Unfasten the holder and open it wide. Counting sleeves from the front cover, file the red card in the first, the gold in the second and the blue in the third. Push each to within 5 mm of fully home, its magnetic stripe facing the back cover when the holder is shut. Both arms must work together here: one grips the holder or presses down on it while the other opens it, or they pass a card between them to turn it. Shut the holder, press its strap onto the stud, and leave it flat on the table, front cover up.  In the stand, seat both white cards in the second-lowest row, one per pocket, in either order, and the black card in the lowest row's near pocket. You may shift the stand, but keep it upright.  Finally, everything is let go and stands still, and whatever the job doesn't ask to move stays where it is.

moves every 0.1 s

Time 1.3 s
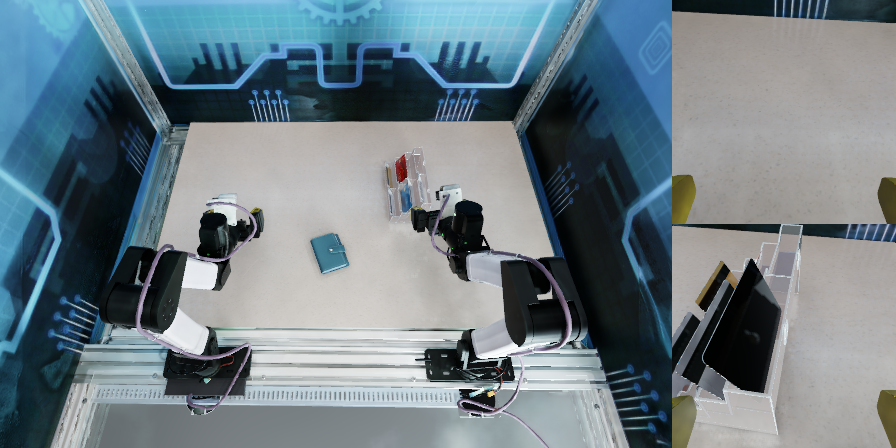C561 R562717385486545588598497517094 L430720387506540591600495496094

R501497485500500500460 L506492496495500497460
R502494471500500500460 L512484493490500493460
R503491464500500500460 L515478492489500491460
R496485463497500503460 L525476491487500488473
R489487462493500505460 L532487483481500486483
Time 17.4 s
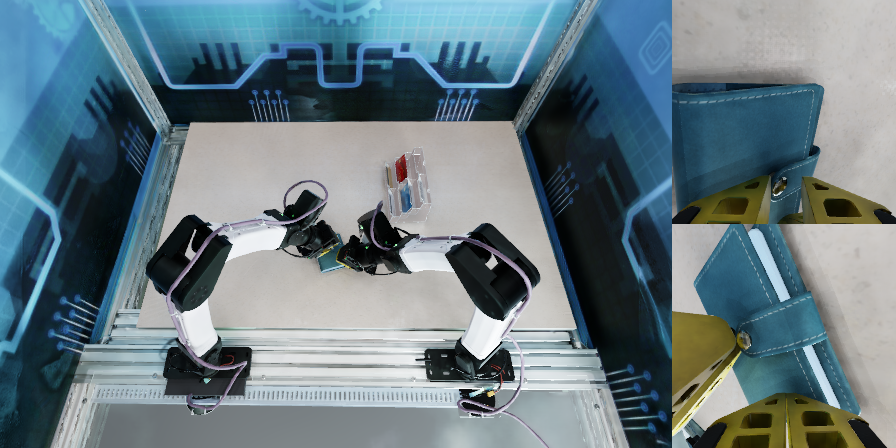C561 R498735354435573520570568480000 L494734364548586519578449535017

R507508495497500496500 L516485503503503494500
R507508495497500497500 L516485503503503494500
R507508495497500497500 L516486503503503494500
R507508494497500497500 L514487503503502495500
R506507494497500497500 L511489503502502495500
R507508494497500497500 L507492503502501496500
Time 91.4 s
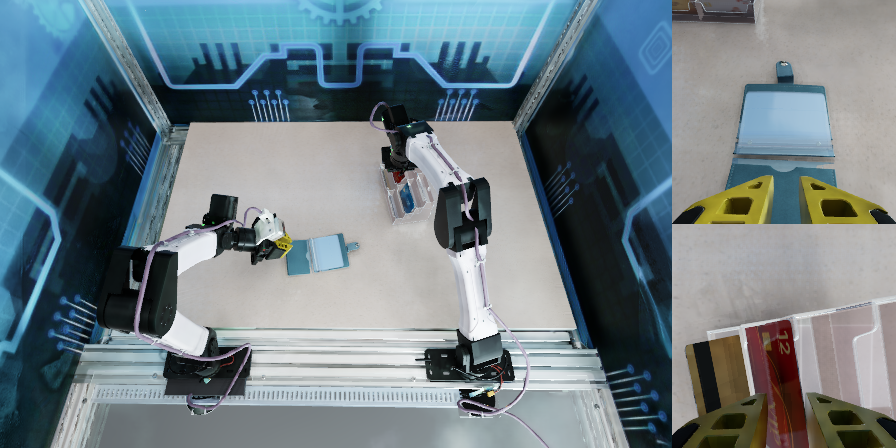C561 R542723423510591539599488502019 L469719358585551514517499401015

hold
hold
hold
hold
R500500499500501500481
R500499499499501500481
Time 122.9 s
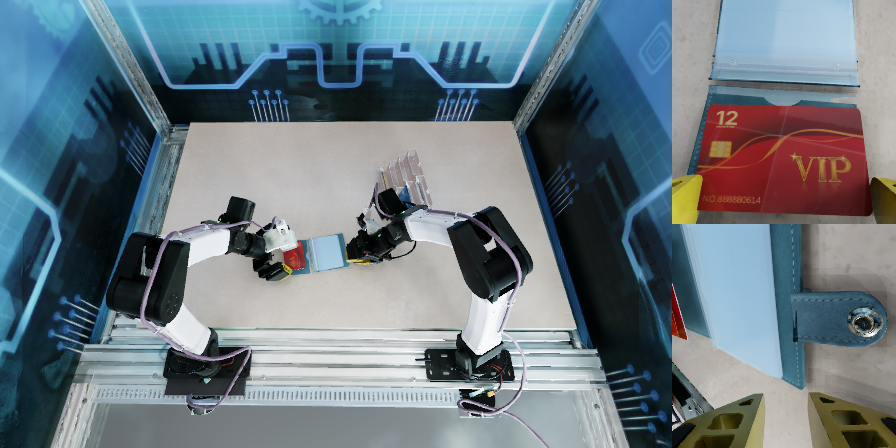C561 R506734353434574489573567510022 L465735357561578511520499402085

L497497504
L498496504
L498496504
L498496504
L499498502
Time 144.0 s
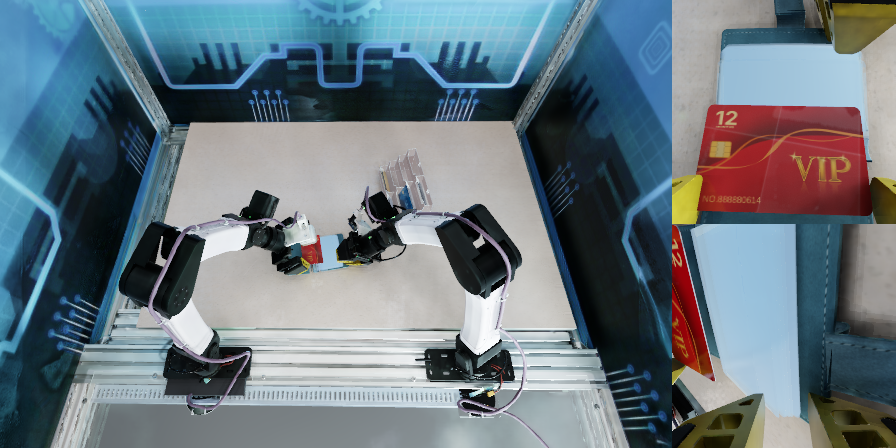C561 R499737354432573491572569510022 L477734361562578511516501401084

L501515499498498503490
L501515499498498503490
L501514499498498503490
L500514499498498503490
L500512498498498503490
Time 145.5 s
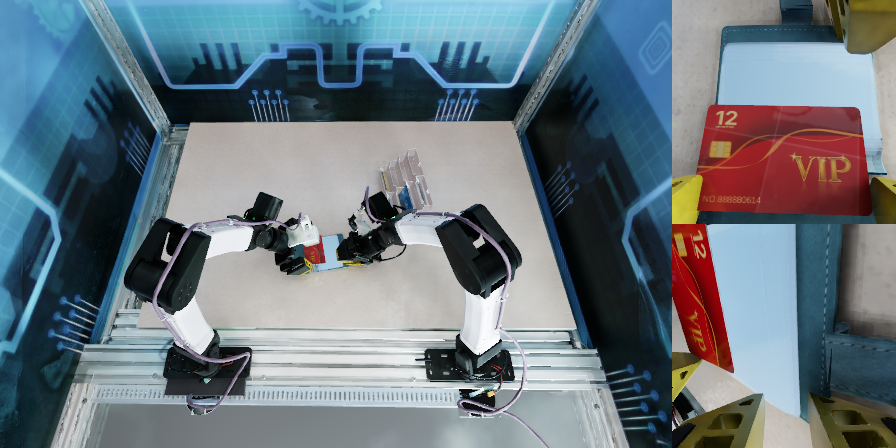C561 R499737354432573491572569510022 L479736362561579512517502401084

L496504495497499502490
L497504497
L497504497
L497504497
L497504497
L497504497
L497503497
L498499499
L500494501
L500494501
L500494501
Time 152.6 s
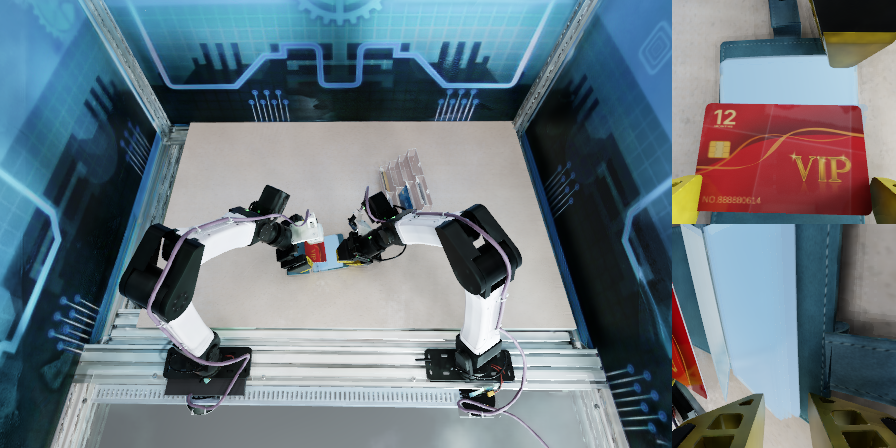C561 R499737354432573491572569510022 L479731361554583511514504401085

L495523497495495506490
L495523497495495505490
L497522498495495505490
L498521498495495505490
L500520497495496505490
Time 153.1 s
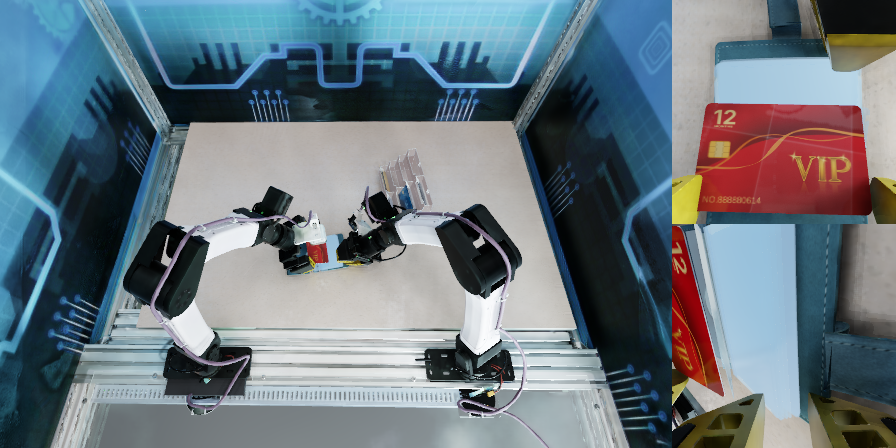C561 R499737354432573491572569510022 L481733361554584510514503401085

L501518498495495505490
L499517499496495505490
L497515501496495505490
L495514502497495505490
L494514502497495505490
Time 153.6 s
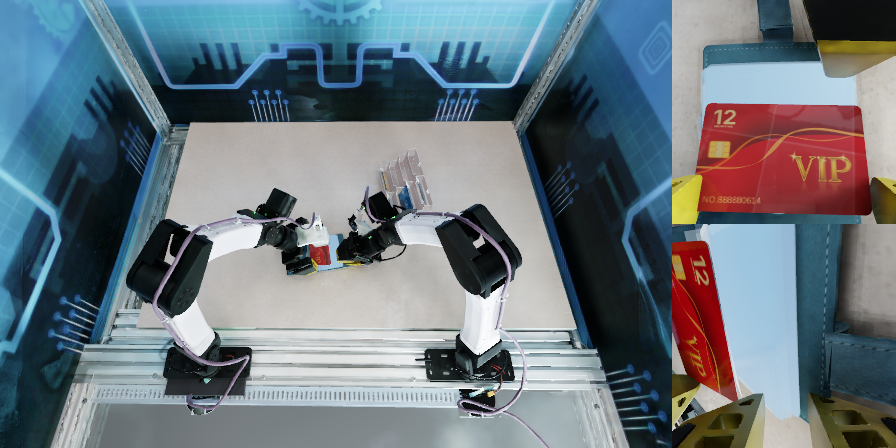C561 R499737354432573491572569510022 L482734360554584509513502401085

L494513502497495505490
L495513502497495505490
L495512501497496505490
L495509500498497504490
L494507499498498503490
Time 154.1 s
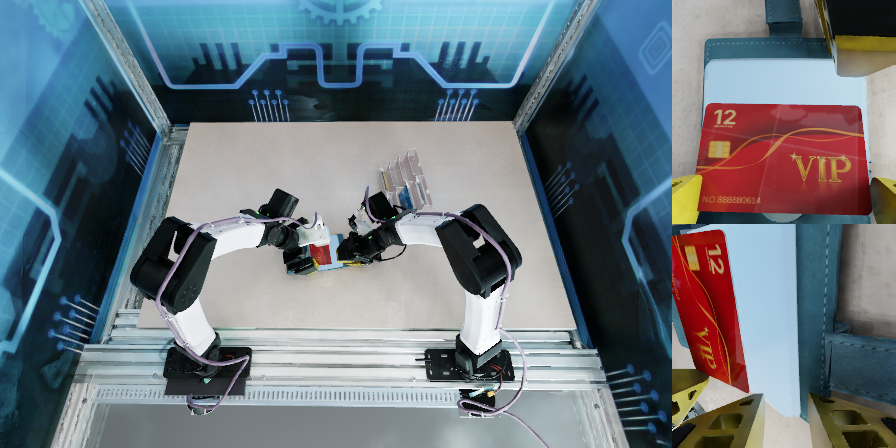C561 R499737354432573491572569510022 L483736361552585509516501401085

L494506499498498503490
L495506498498498502490
L495505498498499502490
L495505498498499502490
L495505497498499502490
L498504497
L499504497
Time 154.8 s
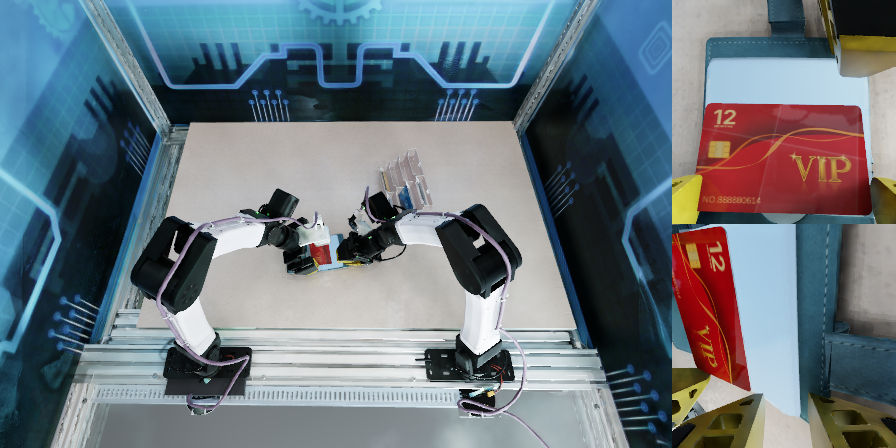C561 R499737354432573491572569510022 L483736361552585510516501401085

L501504498
L502503499
L503503499499500502490
L504503498
L503503497
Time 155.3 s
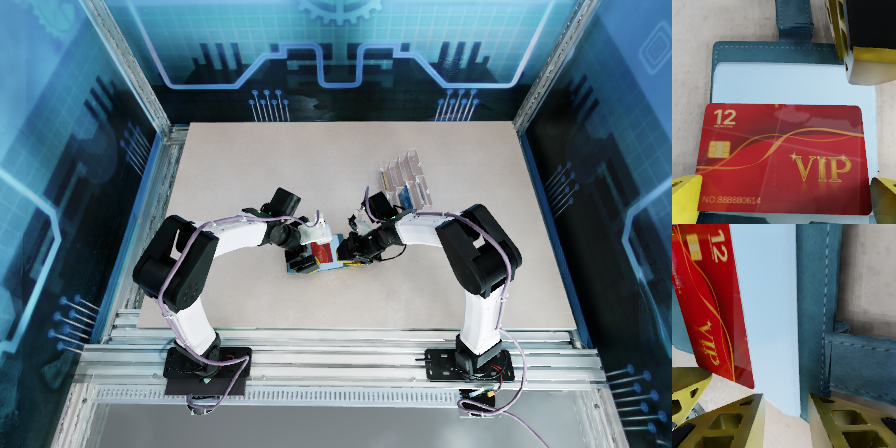C561 R499737354432573491572569510022 L483736362551585510518501402085

L502503496
L501503496
L501503496
L501503496
L501503496
L501503496
L501503495
L500498498
L499494501
L500494501
L500494499
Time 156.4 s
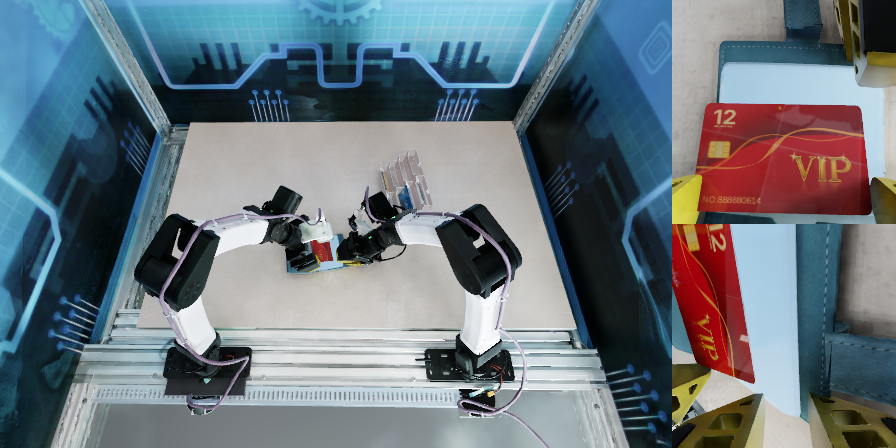C561 R499737354432573491572569510022 L483736363549586510519501402085

L496494496500503503490
L492493493499503505490
L489492491498503507490
L486491489498503509490
L484491487498503510490
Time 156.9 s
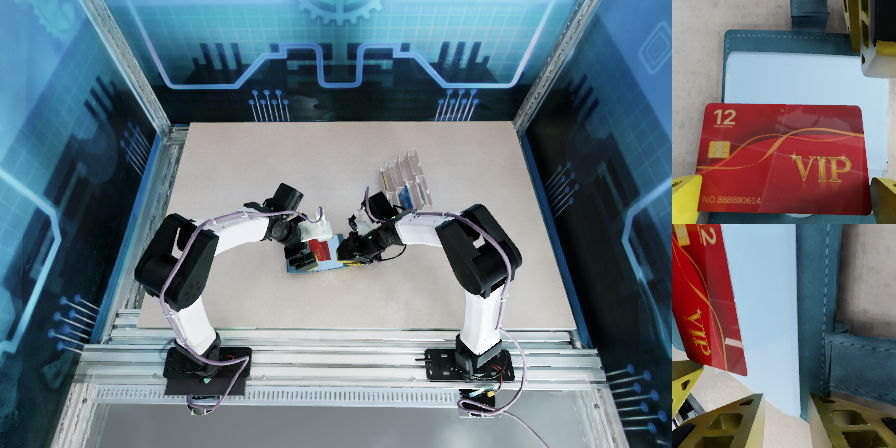C561 R499737354432573491572569510022 L481735363545589510520501402085

L484491486498503510490
L485491485497503509490
L488492485498504506490
L492492486498504504490
L494496486498505503490
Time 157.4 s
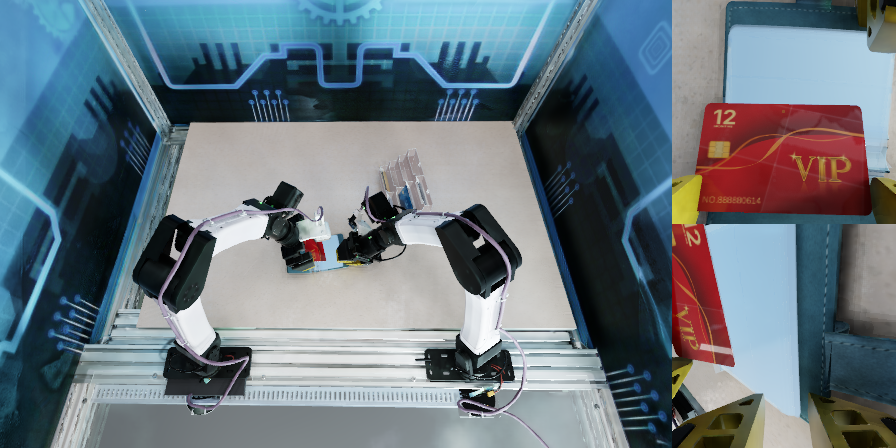C561 R499737354432573491572569510022 L478734363538592510521501402085

L495498487499505502490
L496501487499505502490
L496503487499505502490
L496503488499505502490
L496503488499505502490
L496503488499505502490
L496503488499505502490
L496503488499505502490
L496503488499505502490
L496503488498504502490
L496503488498504502490
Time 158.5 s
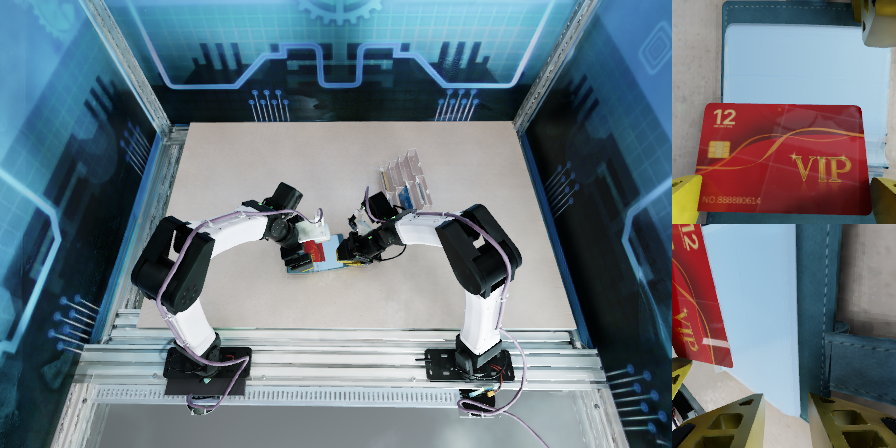C561 R499737354432573491572569510022 L478734362538592511519503402085

L497503490497503502490
L498503491496502501490
L498504491496501501490
L498504491496501501490
L500503492496500501490
L502503492496500501490
L504503493496500501490
L506503494496500501490
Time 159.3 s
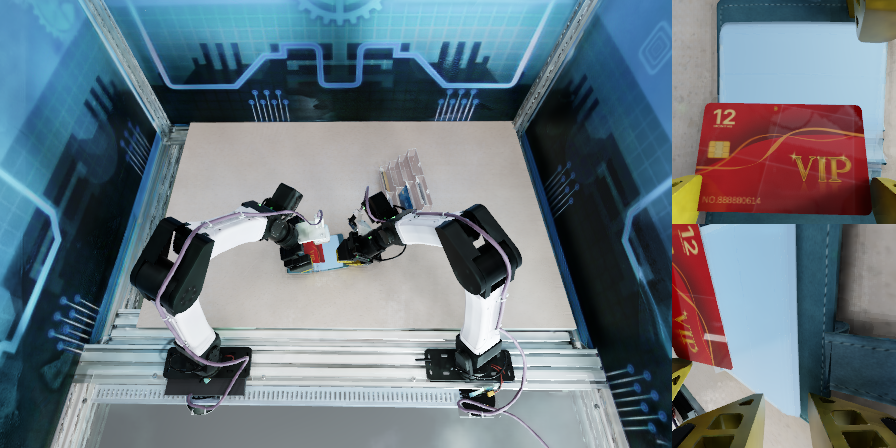C561 R499737354432573491572569510022 L478734362538592511517504402085

L508503494496500501490
L510502495495500501490
L512503495495500501490
L512503497495499500490
L513503500496498499490
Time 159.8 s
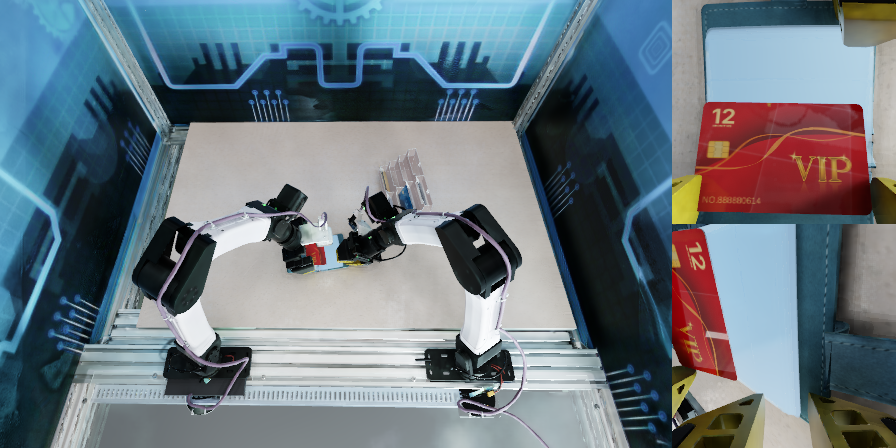C561 R499737354432573491572569510022 L479734360535593509515504401085

L514502502496497499490
L513502503497497499490
L512502503497497498490
L510501504497497498490
L510501504497497497490
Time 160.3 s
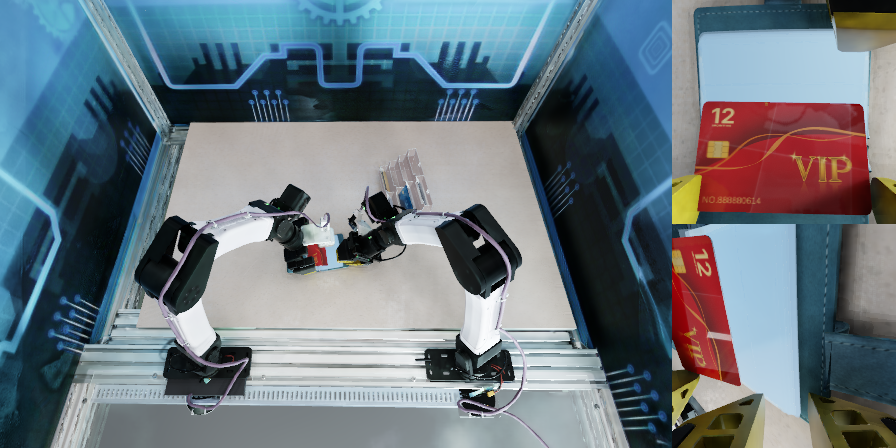C561 R499737354432573491572569510022 L480735360534594508514504401085

L510501504497497497490
L510501504498497497490
L510501504498497497490
L510501504498497497490
L504497505498497496490
L498494506498497494490
L494490505499497492490
L492487503499497491490
L486486502500498490490
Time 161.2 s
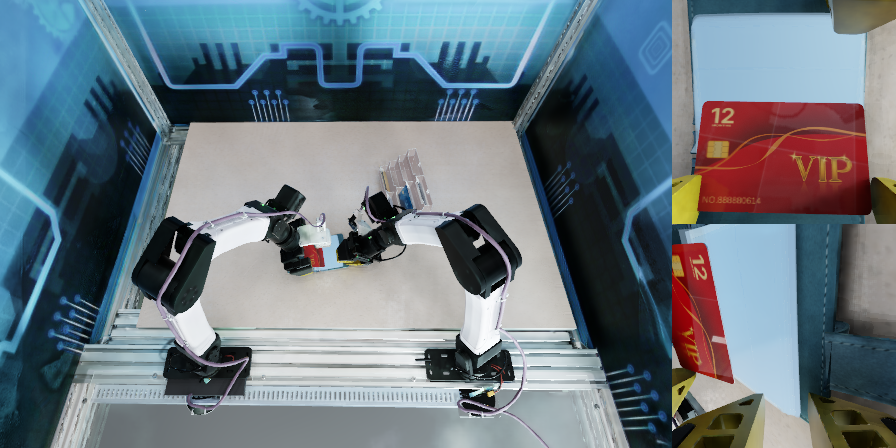C561 R499737354432573491572569510022 L477735359535593506515501401085

L485486504502498489490
L486486506502498488490
L491485508503498487490
L498481512505499486490
L506477516507499485490
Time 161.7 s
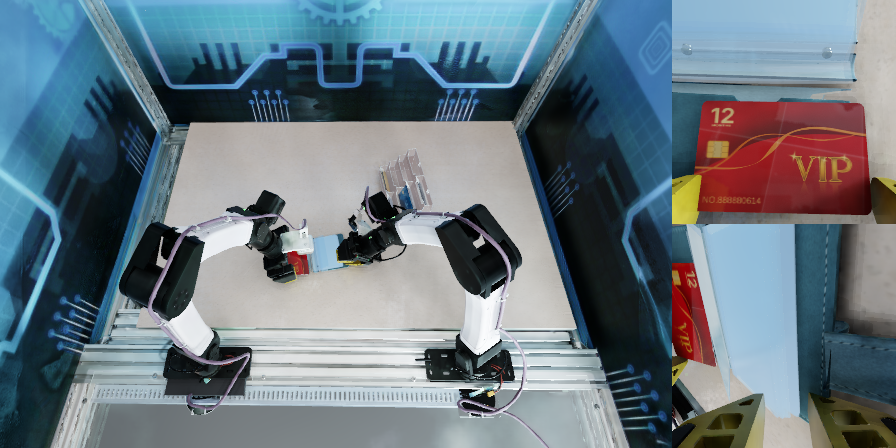C561 R499737354432573491572569510022 L467738354535593503516497401085

L509475518508499485490
L509476519508499485490
L507478519508498486490
L506478520508498486490
L506477520508498486490
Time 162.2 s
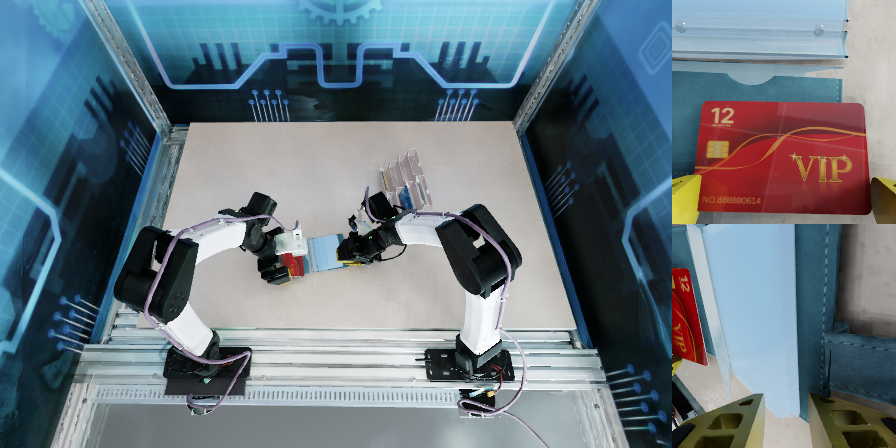C561 R499737354432573491572569510022 L464738353538593502516496401085

L508476522509498486490
L511476522509498486490
L513477522509498487490
L514477522508498487490
L514477523509498488490
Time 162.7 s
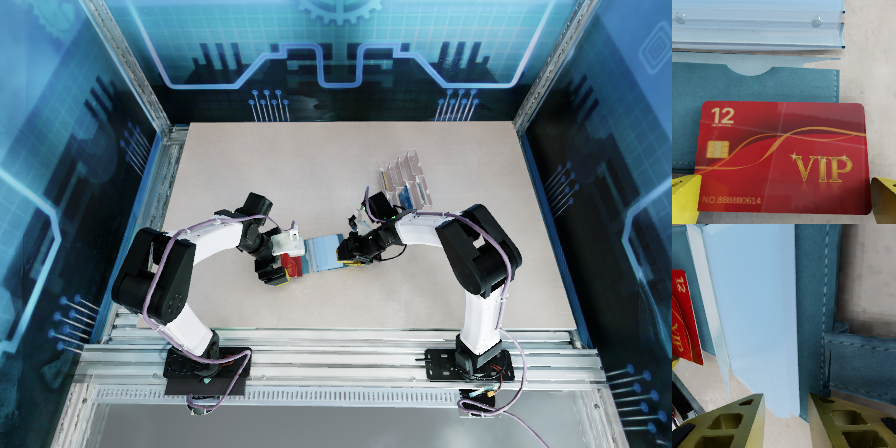C561 R499737354432573491572568510022 L463737353540592502515495401085

L514477523509498488490
L513479522508498489490
L512483519507498491490
L510487515505499494490
L507490512504499496490
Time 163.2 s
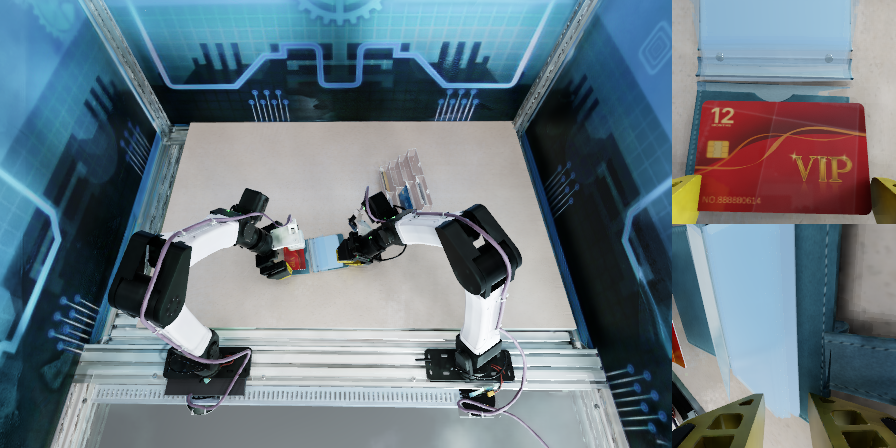C561 R499737354432573491572569510022 L466733357548588507516499401085

L504493508502499498490
L501497504
hold
L499501499
L498502499
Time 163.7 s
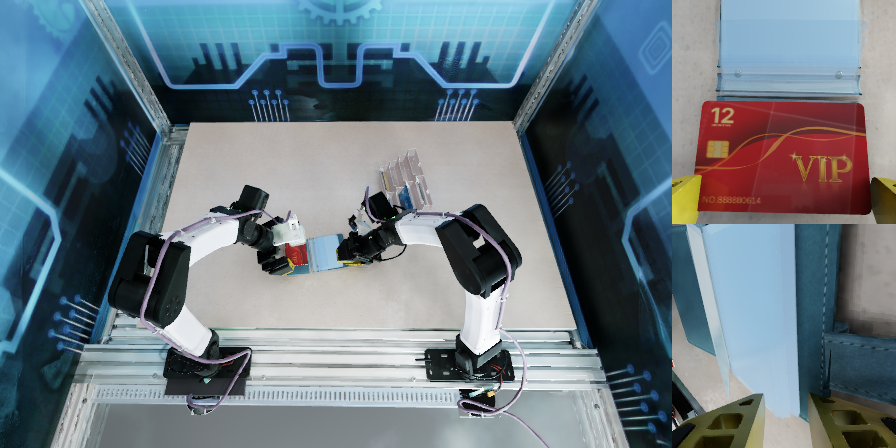C561 R499737354432573491572568510022 L467731359549587509516501401085

L498502499
L499502499
L499502499
L499502499
L499502499
L499502499
L499502499
L499502499
L499502499
L499502499
L499502499
L499501499
L499502499
R500494500
R500486500
R498482502500500497500
R494477505501500495500
R488472510504500496500
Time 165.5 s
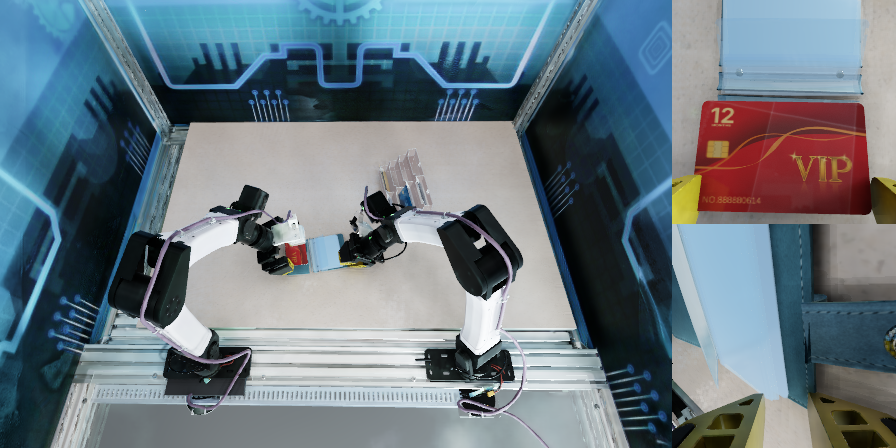C561 R502737351439578487578562506022 L467731359549587509517501401084

R484467514506500497500
R472467517507500502500
R460467520509501506500
R452471520509501509500
R451476519508501510500
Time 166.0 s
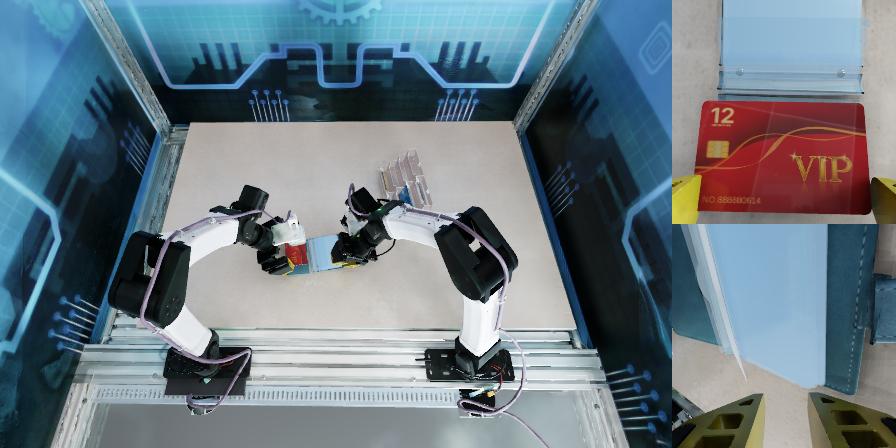C561 R496733350447583486583555508022 L467731359549587509517501401084

R457479520507502510500
R467482521506502510500
R473481521506502510500
R475484521507501511500
R475488521507501511500
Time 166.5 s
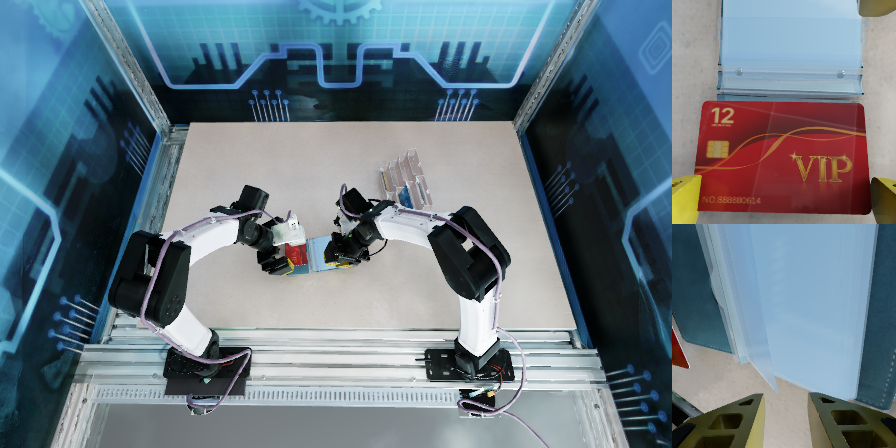C561 R493734350448584486584553507022 L467731359549587509517501401084

R475492520507501511500
R475494520507500511500
R475495520507500512500
R476497520507500511500
R477500519507500511500
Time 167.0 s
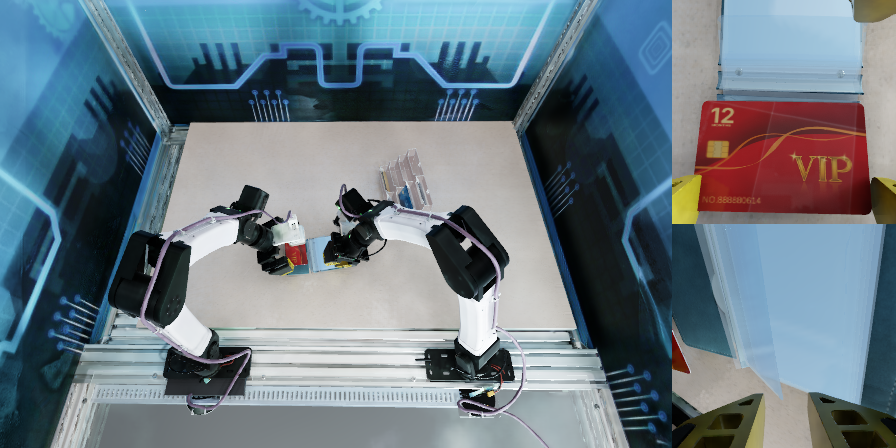C561 R492734350447584487584554506022 L467731359549587509517501401084

R479502518507500510500
R481505518507500510500
R482505516506500509500
R484504515505500508500
R485505515505501507500
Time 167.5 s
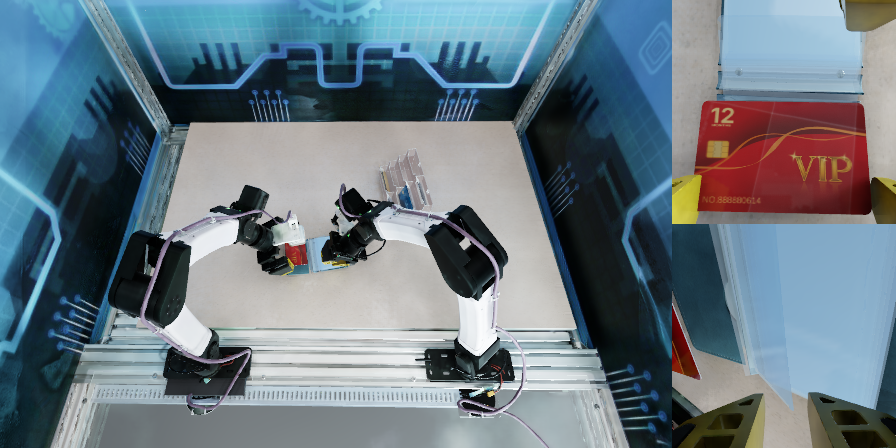C561 R491734351444582487582557507022 L467732359549587509517501401084

R486504514505501507500
R486504514505501507500
R486504514505501506500
R487505514505501506500
R487505514505501506500
R495496507505501506500
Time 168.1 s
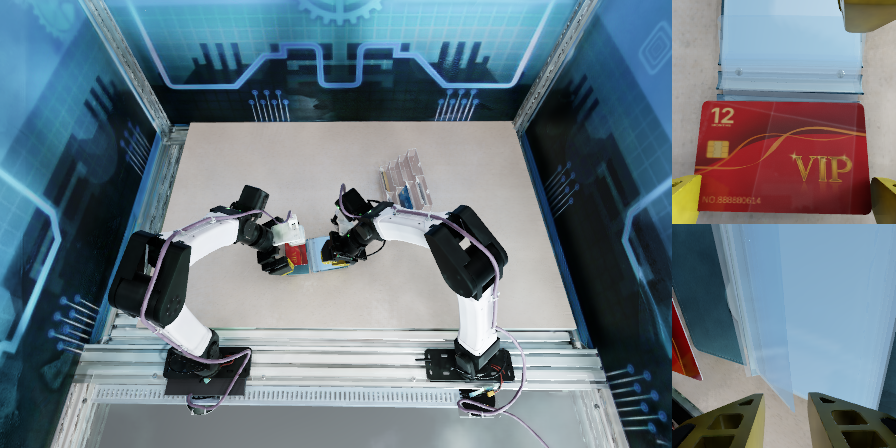C561 R491734351444582488581557508022 L467732359549587509517501401084

R502488501505501506500
R502482503504501506500
R500477507504501505500
R489477513504500506500
R484477517505500507500
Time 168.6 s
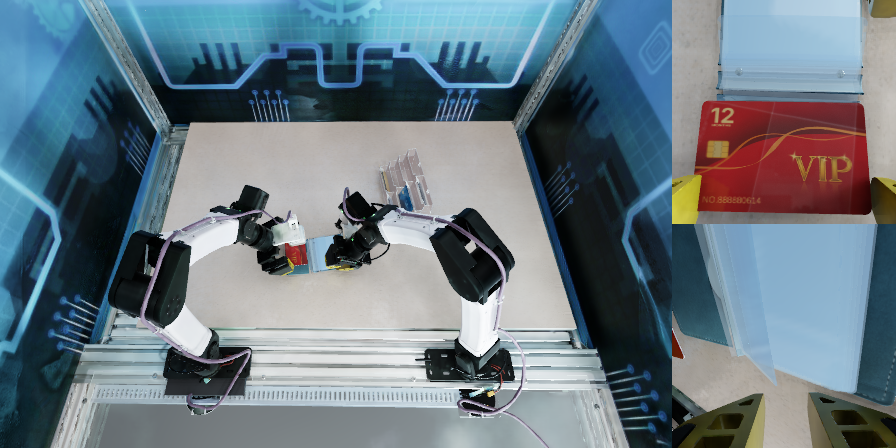C561 R494734348446583486583555506022 L467732359549587509517501401084

R479477520506500508500
R476476523508500510500
R472477525509500511500
R471479525508500512500
R469479525508500512500
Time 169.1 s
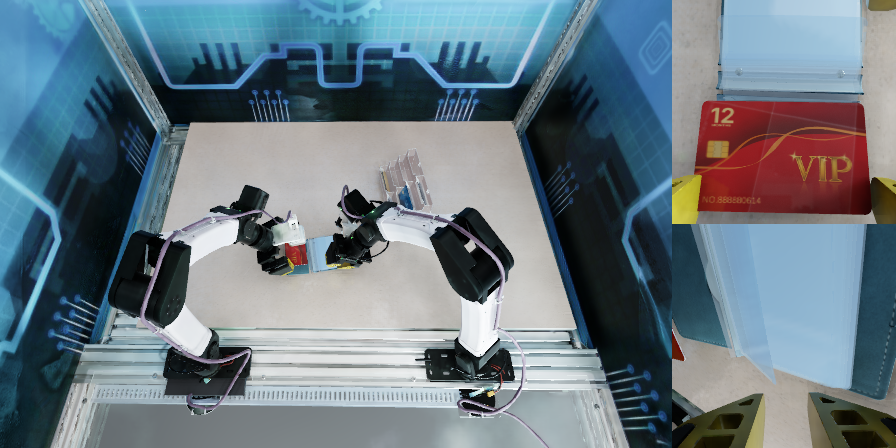C561 R494733349448584487584553506022 L467732359549587509517501401084

R468480524507500512500
R470480522507500511500
R471479521507500511500
R473479519507500511500
R474479519507500511500
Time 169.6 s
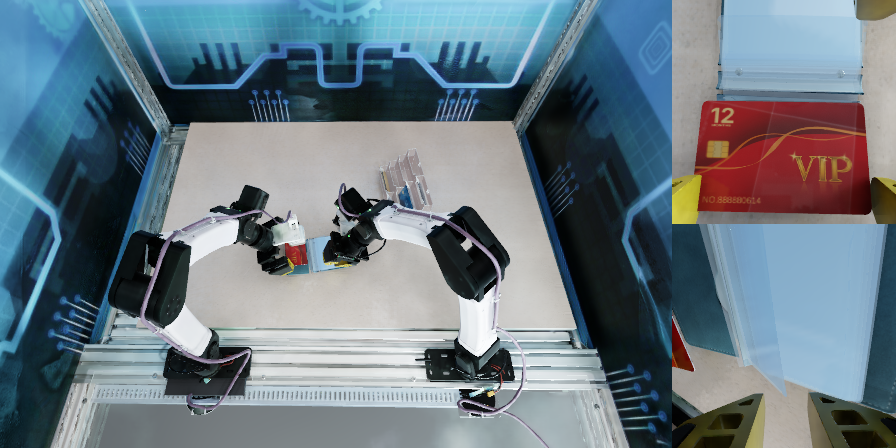C561 R493733350448584487584553506022 L467732359549587509517501401084

R475480519507500511500
R475480519507500512500
R477482517506500511500
R481486513505499510500
R485490509504499508500
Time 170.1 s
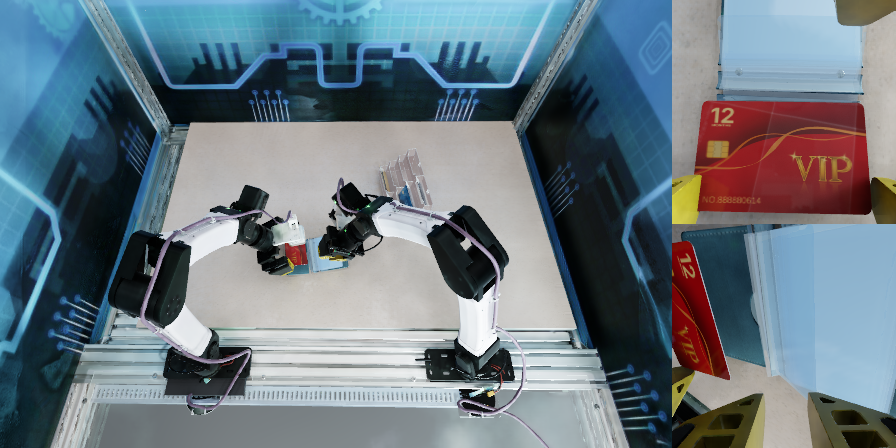C561 R489730354443582490581557507022 L467732359549587509517501401084

R490494506503499506500
R494496504502499504500
R497498503
hold
hold
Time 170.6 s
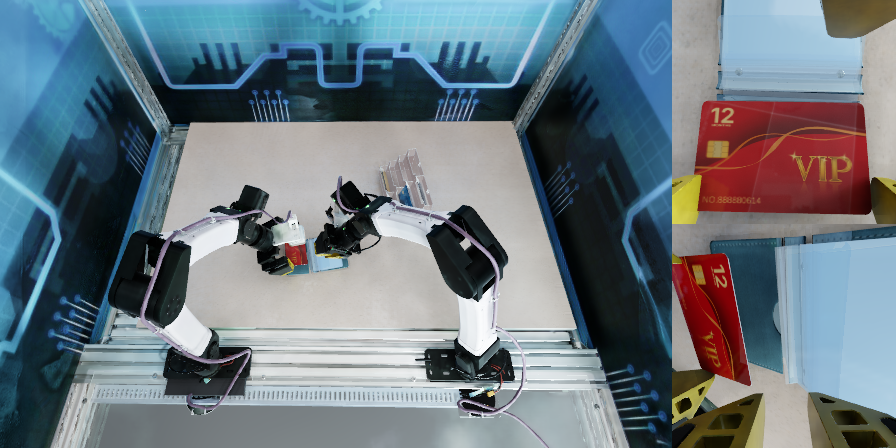C561 R486729355440579491579561509022 L467732359549587509517501401084

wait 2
R501504501
R501507501
R501510500
R501512500
R502510499
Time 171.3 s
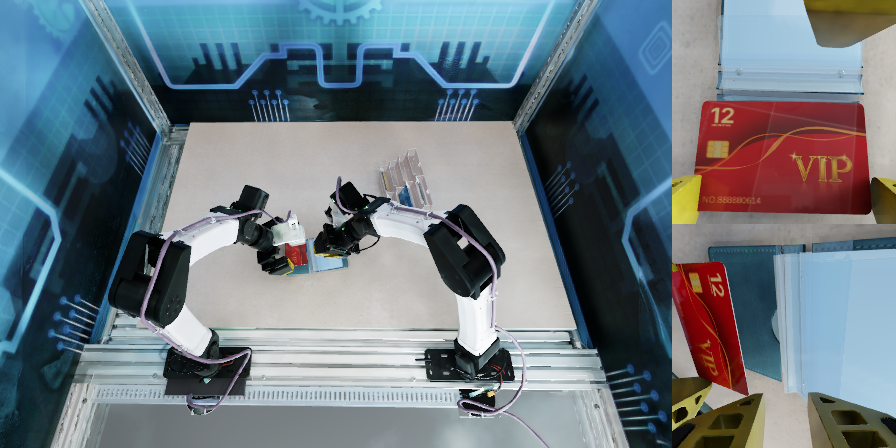C561 R486730356439579492578561510022 L467732359549587509517501401084

R504510498
R505511496
R505512496
R506515495
R507516494
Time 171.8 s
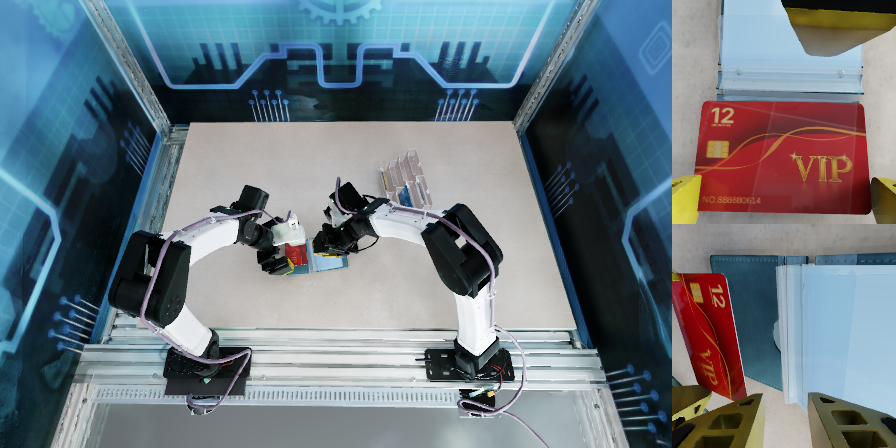C561 R485731357438578493578562510022 L467732359549587509517501401084

R508516494
R509515493498500497500
R509513493498500497500
R509512493498500497500
R509512493498500497500
